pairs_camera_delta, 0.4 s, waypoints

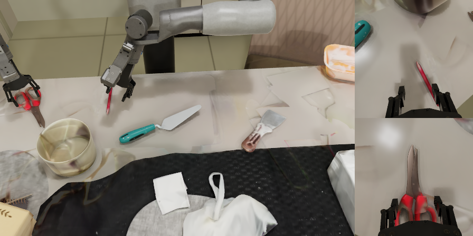R -500 -66 987, 21 80 56, -80 47 -37, 64. L -198 -79 969, -39 70 60, -89 -46 -3, 50. Camera 771, -1 -63 -78

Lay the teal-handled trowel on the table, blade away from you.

R: position x=+0 y=+0 z=+0 rotation rx=-0.1 ry=+0.0 rz=+0.0 grip=-1 | L: position x=+77 y=+54 z=-52 rotation rx=-8.8 ry=+27.5 rz=+18.6 grip=+1
